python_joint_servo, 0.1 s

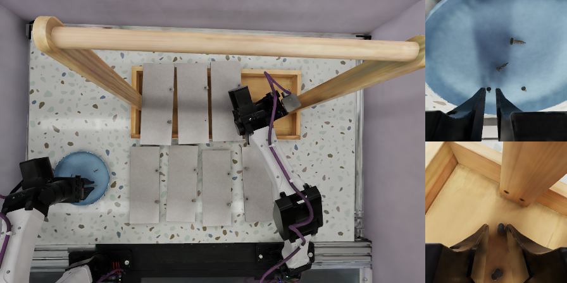R joints 18 135 102 -42 59 74, 495 -278 31, 37 -78 -50, -90 -44 1, 23. L joints 15 94 52 -49 0 -72, 250 335 24, -1 0 -100, 100 -5 -1, 15. Camera 378 -20 900, 1 -6 -100, -2 -100 5
right.servo_j([0.307, 2.364, 1.776, -0.739, 1.037, 1.284])
right.gripper.move(0.023)
left.servo_j([0.259, 1.636, 0.916, -0.853, -0.004, -1.262])
left.gripper.move(0.015)

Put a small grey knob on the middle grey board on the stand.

right.servo_j([0.308, 2.360, 1.735, -0.713, 1.031, 1.283])
right.gripper.move(0.022)
left.servo_j([0.262, 1.659, 0.903, -0.836, -0.004, -1.261])
left.gripper.move(0.014)
